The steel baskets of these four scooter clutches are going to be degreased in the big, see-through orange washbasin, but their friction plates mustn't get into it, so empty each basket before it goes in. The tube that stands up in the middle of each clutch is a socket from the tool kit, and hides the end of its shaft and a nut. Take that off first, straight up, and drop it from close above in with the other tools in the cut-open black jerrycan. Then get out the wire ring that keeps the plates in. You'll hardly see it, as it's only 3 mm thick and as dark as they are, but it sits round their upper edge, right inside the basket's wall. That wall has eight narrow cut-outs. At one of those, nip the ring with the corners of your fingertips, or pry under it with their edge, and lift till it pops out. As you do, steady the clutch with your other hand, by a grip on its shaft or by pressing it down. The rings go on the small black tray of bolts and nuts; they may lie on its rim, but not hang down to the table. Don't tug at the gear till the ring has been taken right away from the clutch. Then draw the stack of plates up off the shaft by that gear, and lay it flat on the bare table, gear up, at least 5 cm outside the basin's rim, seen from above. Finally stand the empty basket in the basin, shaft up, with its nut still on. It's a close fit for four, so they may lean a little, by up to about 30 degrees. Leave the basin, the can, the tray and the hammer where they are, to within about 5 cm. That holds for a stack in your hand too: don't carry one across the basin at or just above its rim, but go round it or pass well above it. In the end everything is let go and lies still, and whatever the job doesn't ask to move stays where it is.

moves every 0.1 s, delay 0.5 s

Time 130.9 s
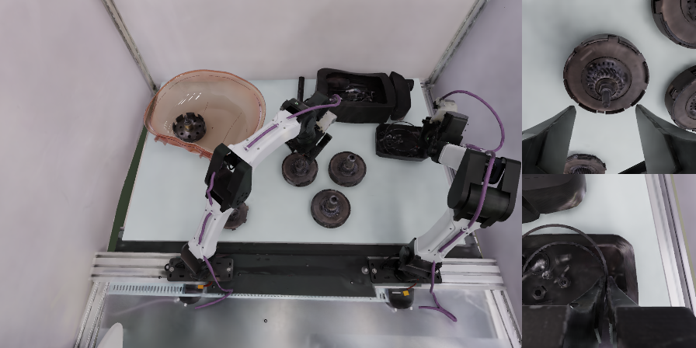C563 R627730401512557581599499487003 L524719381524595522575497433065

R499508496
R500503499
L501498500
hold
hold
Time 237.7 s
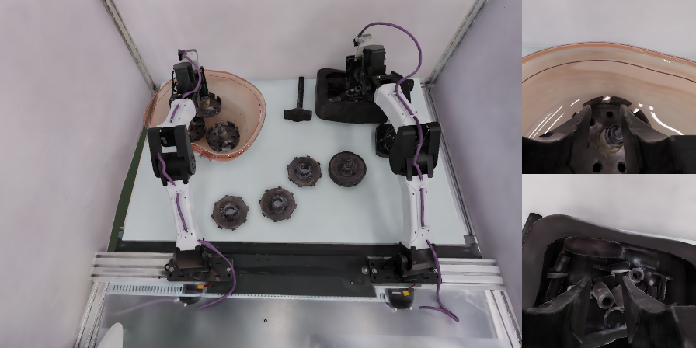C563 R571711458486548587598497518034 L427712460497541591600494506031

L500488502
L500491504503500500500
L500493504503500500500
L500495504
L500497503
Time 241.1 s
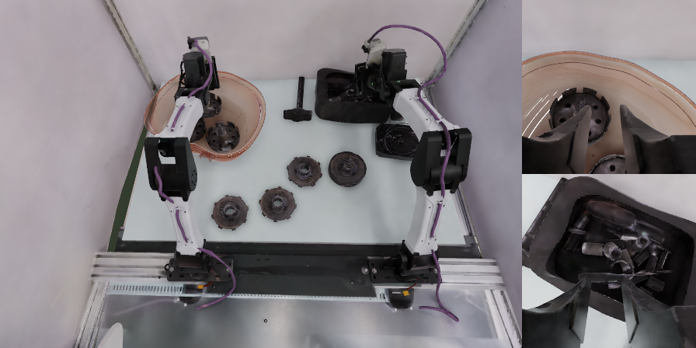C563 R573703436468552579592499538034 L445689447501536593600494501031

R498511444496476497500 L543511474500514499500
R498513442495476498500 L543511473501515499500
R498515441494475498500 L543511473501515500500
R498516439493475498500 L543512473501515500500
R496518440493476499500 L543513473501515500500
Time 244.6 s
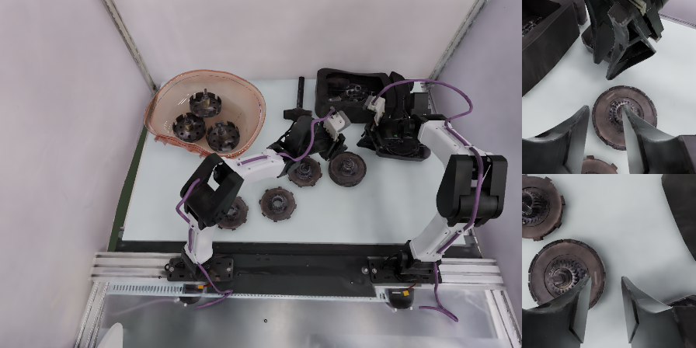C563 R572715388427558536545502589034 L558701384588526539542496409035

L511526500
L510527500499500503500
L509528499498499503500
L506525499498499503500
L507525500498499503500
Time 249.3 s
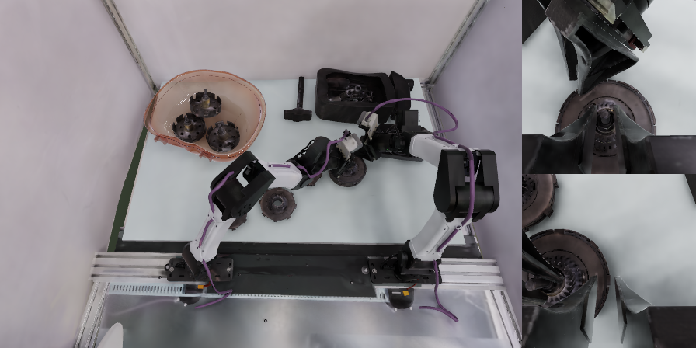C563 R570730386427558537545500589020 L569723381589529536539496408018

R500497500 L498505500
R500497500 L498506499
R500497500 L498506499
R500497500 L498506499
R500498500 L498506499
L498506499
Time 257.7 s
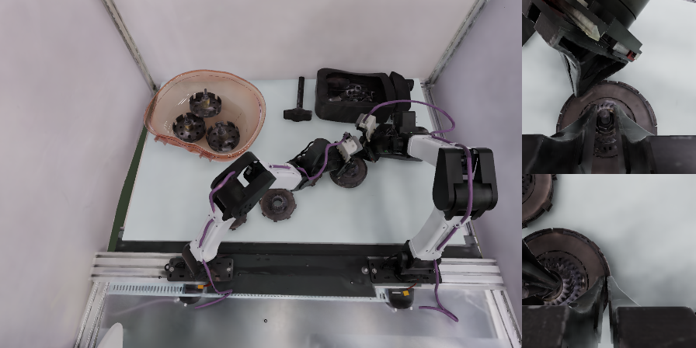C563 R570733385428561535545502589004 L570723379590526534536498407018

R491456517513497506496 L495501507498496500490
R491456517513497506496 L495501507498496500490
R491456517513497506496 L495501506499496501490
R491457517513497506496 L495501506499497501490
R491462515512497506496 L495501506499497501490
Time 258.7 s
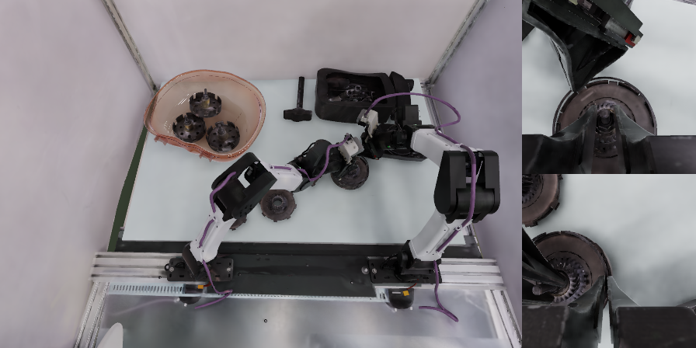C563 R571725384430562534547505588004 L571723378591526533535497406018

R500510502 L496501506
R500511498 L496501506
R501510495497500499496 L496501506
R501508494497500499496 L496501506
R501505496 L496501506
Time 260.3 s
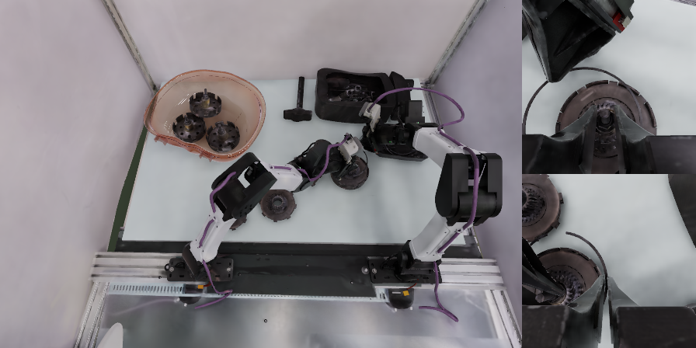C563 R570721388426557537545500589004 L571723378591526533535496406018

L500494500500498501517
L503492494
L502487492
L501481492
L492470488499502503500
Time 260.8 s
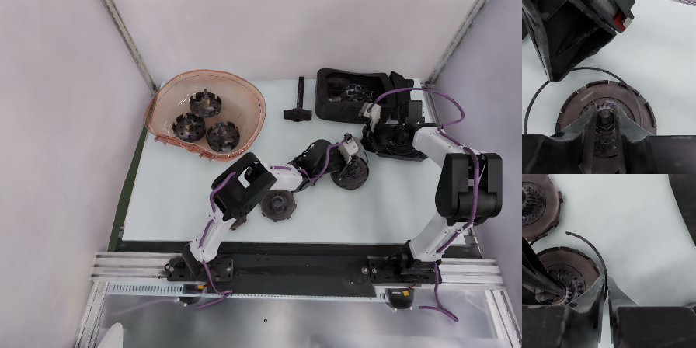C563 R570721388427557537545500589004 L570723379590526535537496407026

L484458485498502504500
L480449483499502504500
R500497500 L477441482500503503500
R501494499 L477432483502503501500
R502491499 L476429482503504501500
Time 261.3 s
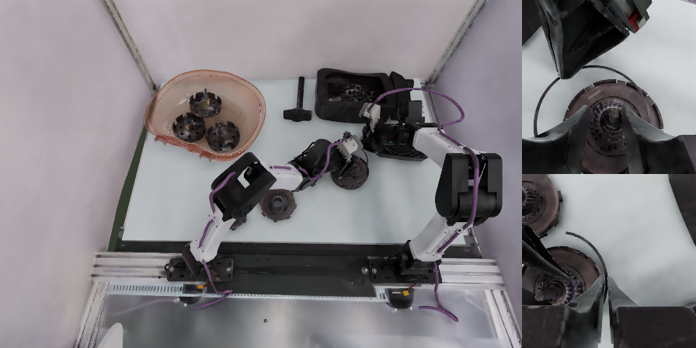C563 R570722388427557537545500589004 L569723380588528538540496409035

R505481496501501500496 L476430487504502499500
R508471493501502500496 L478432492505502498500
R513459491502504500496 L479435502506499494500
R517448491504505500496 L480437511507497492500
R525450497505511500496 L482435520510495488500
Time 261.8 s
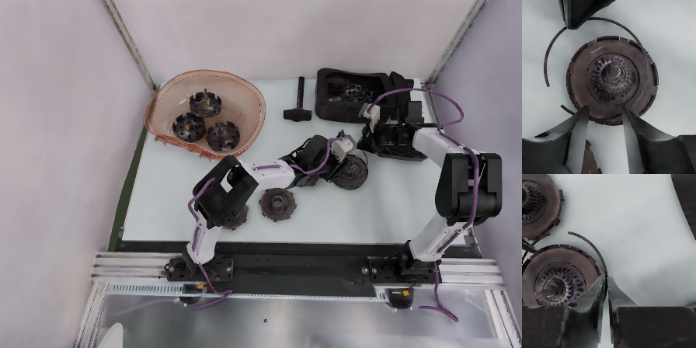C563 R570722387427558536545501589004 L555723374578551537547493412035

R529457502505515499496 L484434525511494486500
R535471507503521500496 L486432527512493485500
R539482510502525500496 L488430529513493484500
R542489512501529501496 L489429530514493483500
R531492510502522501496 L501431523514497483500
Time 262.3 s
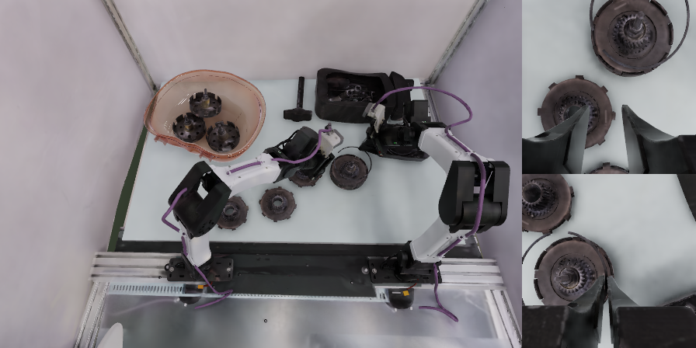C563 R572716383428559536547503588004 L538718373565564540556495417035

R532489513503523500496 L501430524514496483500
R535487515504525500496 L499429525515496483500
R530486513505521500496 L506429523515498482500
R521485511505515500496 L513428520517500481500
R511484509505509500496 L524429515517504481500
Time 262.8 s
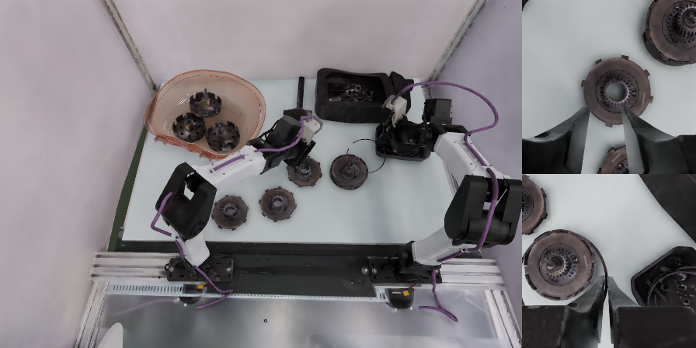C563 R584711384439560552566502575004 L522714382555567550569498428035

R507484508505506500496 L529430511517506481500
R506484506505504500496 L530431511517506481500
R505484506506503500496 L530430511517506481500
R504485506506503500496 L529433512517506482500
R516489508504510500496 L513440519515501484500
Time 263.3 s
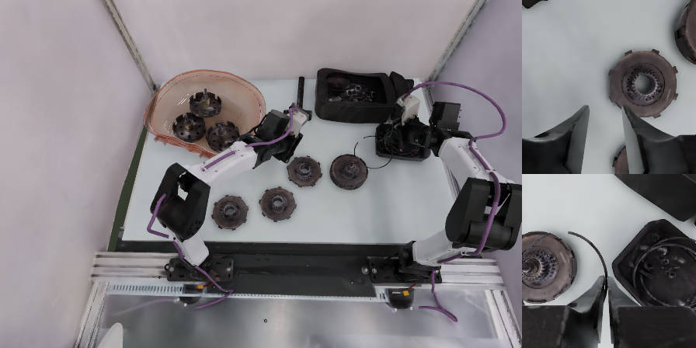C563 R591712386452561563580502560004 L512713386548569555576499435035

R528496509502518500496 L496455526512496488500
R538503510500524500496 L481471531507491493500
R541506509499527500496 L470481536505488496500
R542506510499529500496 L466484537504486498500
R543505511500529500496 L466491535503487500500
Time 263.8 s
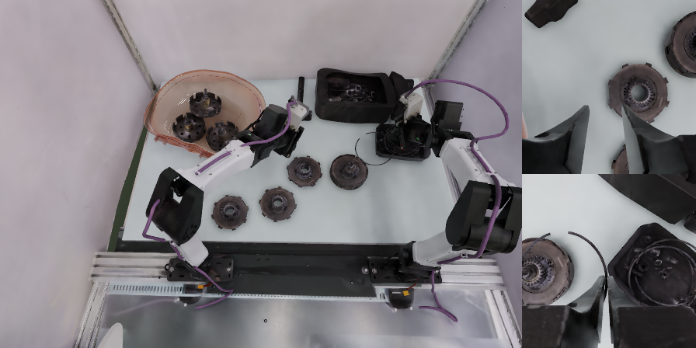C563 R592709388454559567582500557004 L515703388553561559576498435035

R544505511500530500496 L466496535501487501500
R544508510499530500496 L464502537500488503500
R544512510498529501496 L463509540499488504500
R541521510498525501496 L463516540498489505500
R538527510498521500496 L463520539498489506500
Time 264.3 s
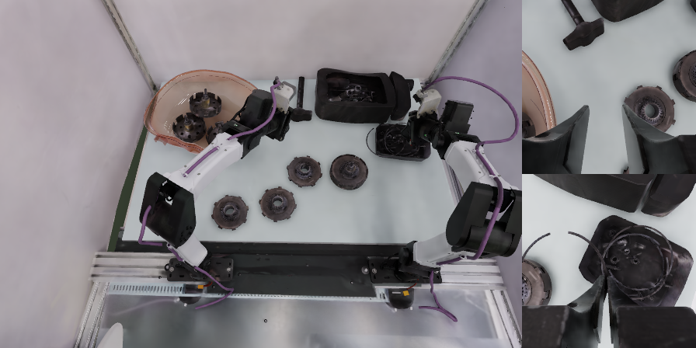C563 R605708392475558578595499531004 L507691397551552569582496443035

R532534510499514500496 L463518539498490506500
R525541508499509499496 L463515540499490507500
R519548505499505500496 L462513541499490507500
R514549504 L461515540499490507500
R509541505 L460517539499490507500
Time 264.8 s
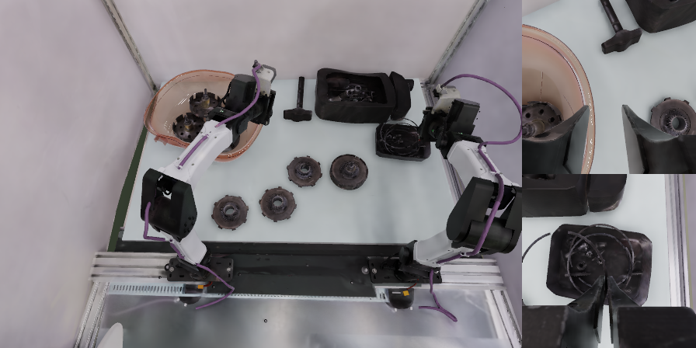C563 R618710395501558582600499499004 L493688408540553575589496455035

R507533506 L460518538498490507500
R504523506 L460518538498490508500
R503518505 L460517539498491508500
R503515502 L459518538498491508500
R502515500 L458519538498490508500
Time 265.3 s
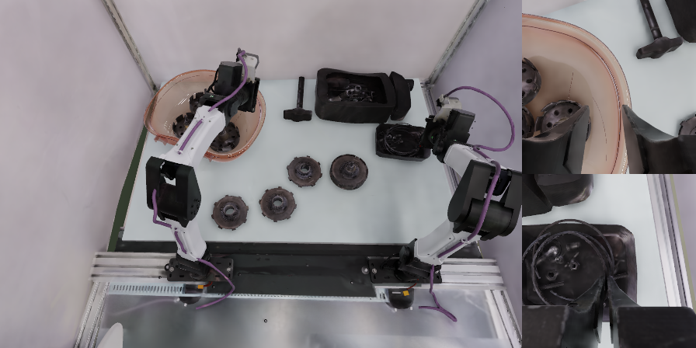C563 R626724397510560580599500488004 L479688420528556578594499467035

R501515498497500499514 L457520537497490508500
R501515498497500499508 L458520537497490508500
R501509498497499499507 L457521536497490507500
R500504497496499500500 L457522535496490507500
R500488497496499500500 L459525533496491507500
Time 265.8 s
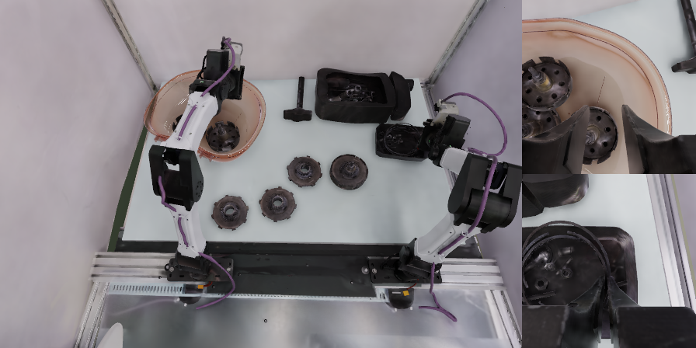C563 R627728399511556582599499488004 L465689432516558580598503478035

R500472497497499500500 L462528531496492507500
R501465500 L470530522495494506500
R498450501500498498504 L473536521495495506500
R493448499498497498500 L474540522496496505500
R491460496496497498500 L477537520497497505500
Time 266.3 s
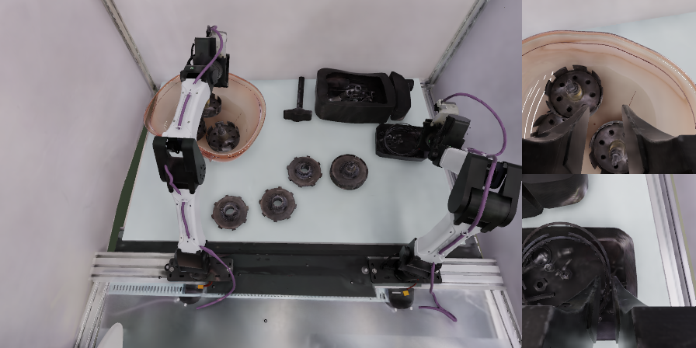C563 R627729399510557582599499488012 L451689445504559581599507490035

R481471491492495498512 L477541520497498504500
R469482487488492498512 L477541520498499504500
R458489483484489498521 L480535520499500504500
R455489481484487497514 L484531518499500503500
R455489479484487497523 L488524514
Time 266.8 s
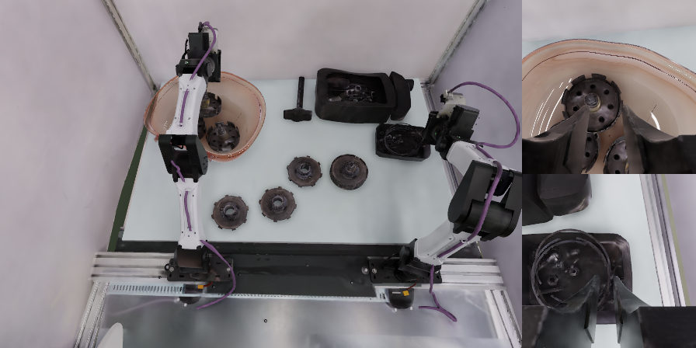C563 R627717398510558581599499488015 L442694453497561579600509496035

R456490477484487496514 L492520509
R456491477483487496519 L494519506499501503500
R456491476483487496510 L494518506
R457491475483488496510 L494519506
R458492474483488496500 L494513507
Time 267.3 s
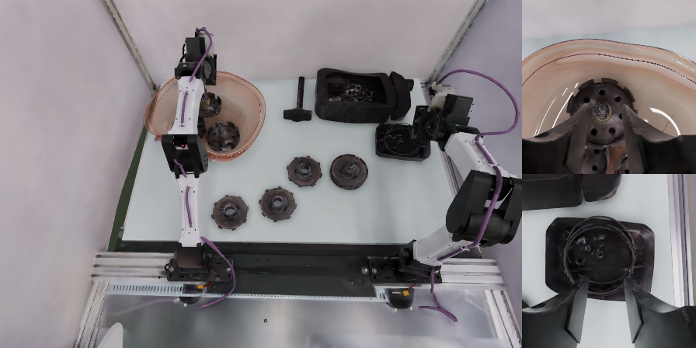C563 R615711395502567574600499498042 L436702457495562578599511498035

R458494474482488496500 L494506508502500502500
R458496474481488496500 L495501507503500501500
R458499474481488496500 L496501506
R459503473479489496500 L498503504
R460506471480490496500 L500505501
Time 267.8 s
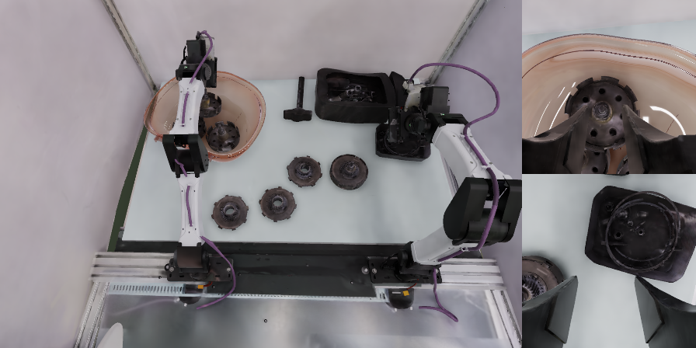C563 R597708388493579561599498514064 L436706457494564576599512497035

R462506473481491497500 L501506500
R467512474484493497500 L501507499
R474515478487496497500 L501507499
R481517482490498497500 L501504499
R487517486493499497500 L501501499
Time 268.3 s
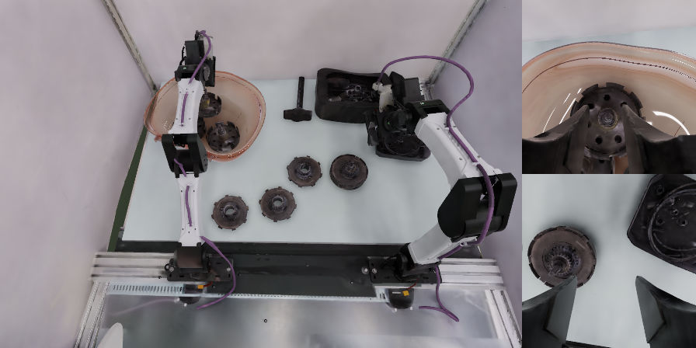C563 R580705381487588546595498531065 L434705459494561579599513498035

R491519487494500497500 L501501499
R493521488494500497500 L501500498
R494518491495500498500 L501498498
R494515493496500498500 L501498498
R495514494497500498500 L501498498
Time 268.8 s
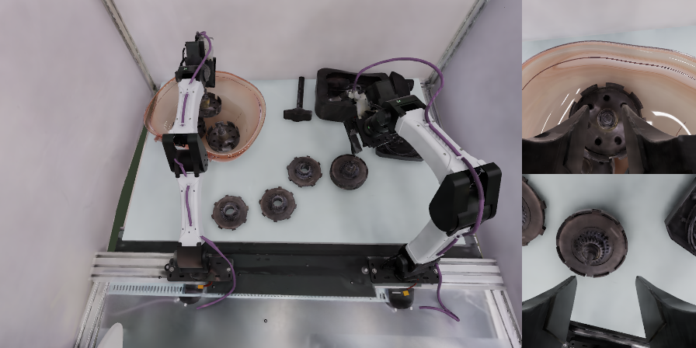C563 R568707375484593534592501539065 L434707459494562578599513498035

R495516493496499498500 L501497499
R495516493496499497500 L501497499
R496514493496499497500 L501497499
R497512494496499497500 L501496500
R498511493496499497500 L501496500
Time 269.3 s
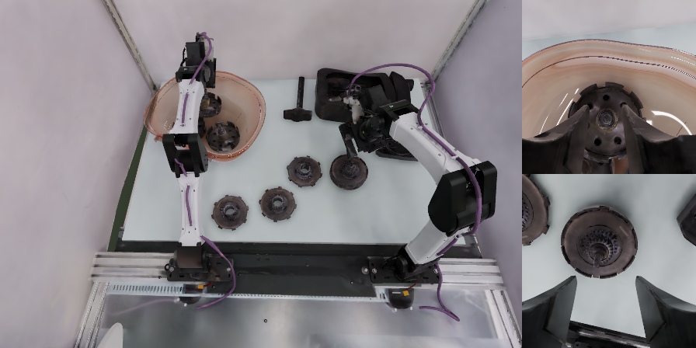C563 R566711373485593533592502538065 L434708459494563578599513498035

R500510494496500497500 L501497500
R500510493496499497500 L501497500
R500509493496499497500 L501496500
R500509493496499497500 L501496500
R500508493496499498500 L501496500
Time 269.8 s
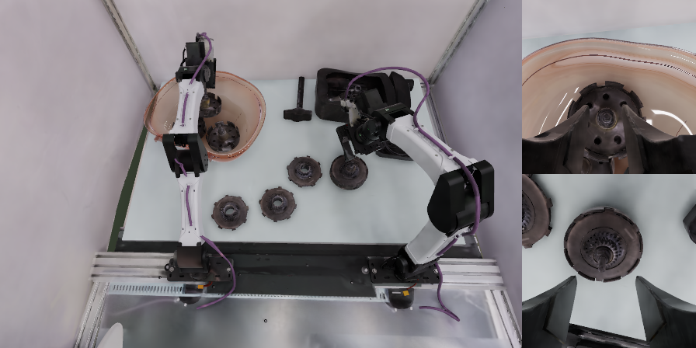C563 R564713373485593533592502538065 L434708459494563577599513497035

R501506494496500498500 L501497500
R502503495497500499500 L500497500
R502501496 L500497500
R501500497 L500497500
L500497500
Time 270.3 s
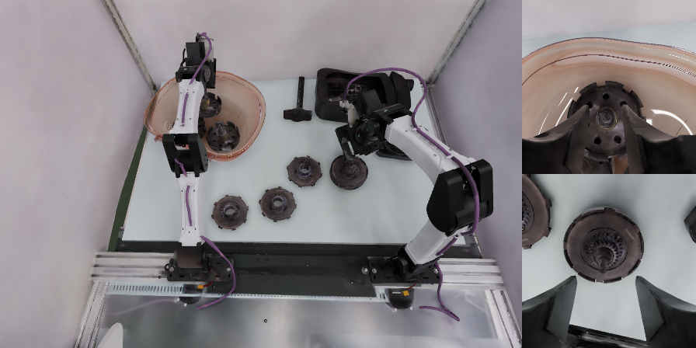C563 R564714373486594532592501539065 L434708459494563577599513497035

L500497500
L500497500
L500497500
L500495500
L500495501
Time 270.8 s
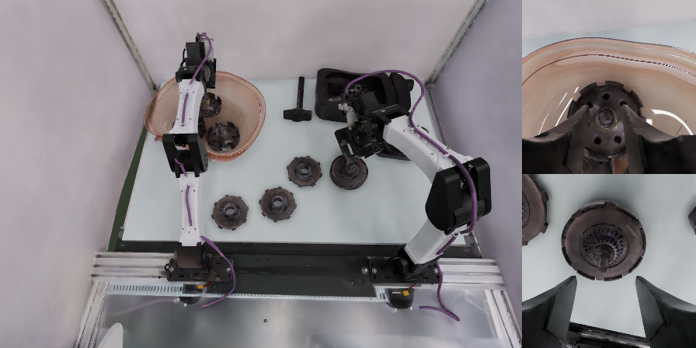C563 R564716371487595529592501539065 L434708459494563577599513497035

L500495502
L500496502
L500496502
R499504501 L499502501
R499508501 L499507499501500501500
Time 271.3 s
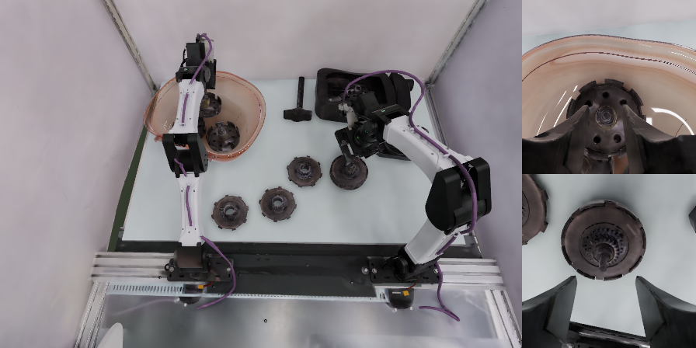C563 R564716371487595529592501539065 L434708458494564577599513497035

R498517502 L498517497
R496524505 L497523497500500502500
R495529507 L496523499
R493532510503500501500 L496522500501500502500
R493530511503500501500 L497515501
R492527512504500501500 L497508501
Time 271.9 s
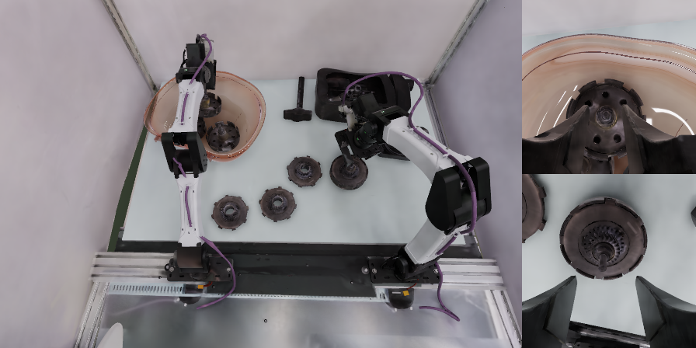C563 R565717370487595528592501539065 L434709458494564577599513497035

R493520512504500501500 L497501502501500502496
R493515511504500501500 L497500500
R494509510504500501500 L497502499499500502491
R495507509503500501500 L497502499499500502494
R497504507502500501494 L497502499499500502470
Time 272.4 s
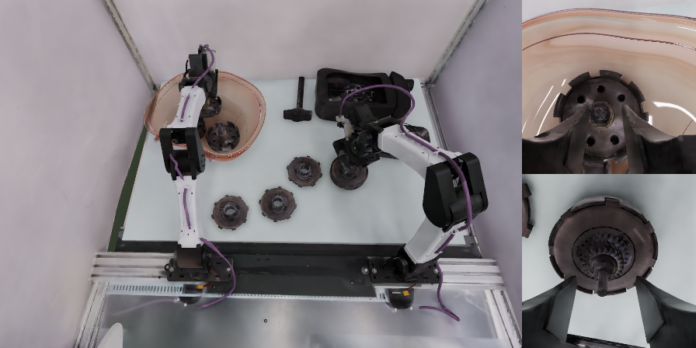C563 R565728369488596526592501539065 L434718456494565576599513497035

R497504506502500501494 L497502499499500502473
R497503505501500500495 L497502499499500502484
R498503505 L501503499499501500492
R498503504 L500502499500500500492
R498501504 L500502499500501500492
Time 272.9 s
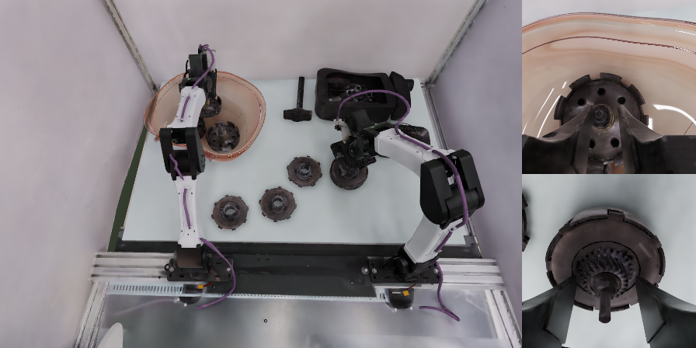C563 R564733370487595528592501539065 L434717457493564577599513497022

R498501503501500500492 L500502499
R498501503501500501492 L500503499
R498501503501500501494 L500502499
L499502499
L499502500
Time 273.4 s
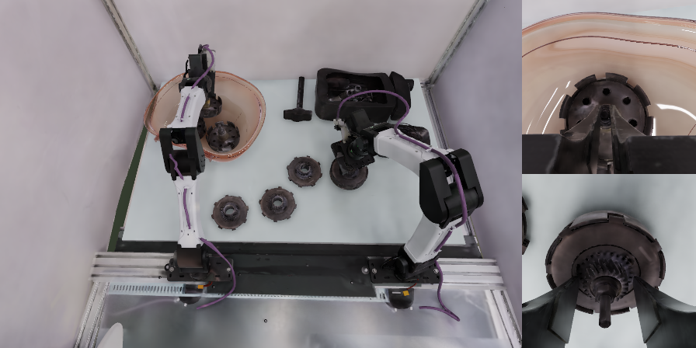C563 R564733371487595528592501539060 L433717457492564577599515497009

L499502500
R499501501500500500460 L498499500501499498492
R499501501500500500460 L497496501502499496492
R500498499500500500460 L495489502507499492492
R500498499500500500460 L493481504510499488492
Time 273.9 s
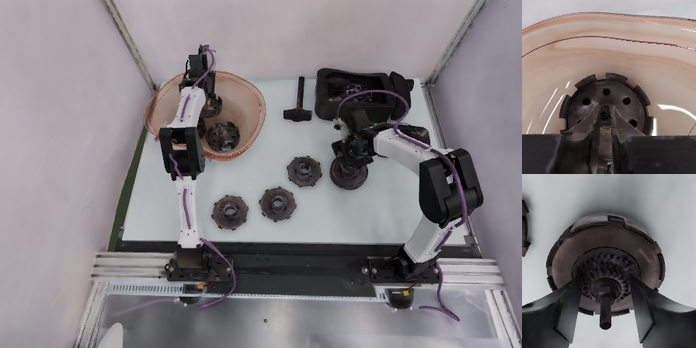C563 R563733371487595529592501539053 L433717456493563577599515497009

R500494500500500500460 L491477510514499485492
R499490500 L489474516516498484492
R499480501 L489475521518498486492
R499470501 L490476526520498487492
R499455502 L492481524519498490492
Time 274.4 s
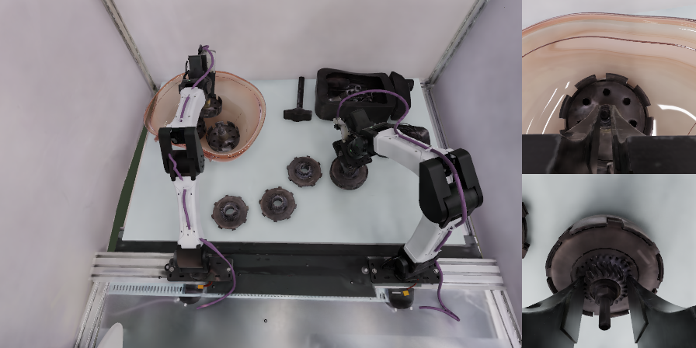C563 R563733372487595530592500539044 L434717456494562578599514496009

R498441502 L493487521517498491492
R498433503503500502490 L495491517514499493492
R498434502504500502490 L496495517513499494492
R500440499504500502490 L496497516512499495492
R501448498504500502490 L496498516511499495492
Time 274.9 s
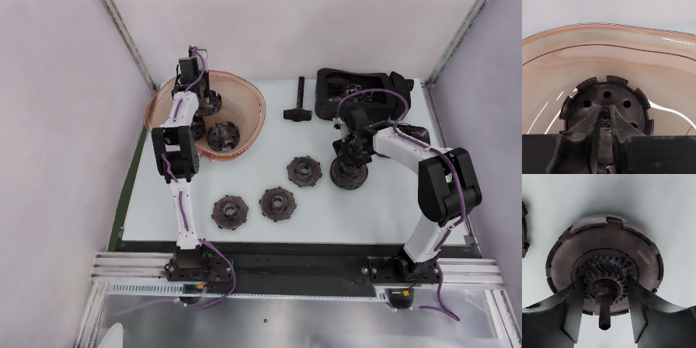C563 R563733372488595528592500539044 L431715458501554584600503497009

R501452497504500502490 L496502514510499495492
R501454497504500502490 L496506512510499496492
R500454498505500502490 L496508510509499496492
R500459499506500502490 L496509508509499496492
R500464499506500502490 L496511505509499496492
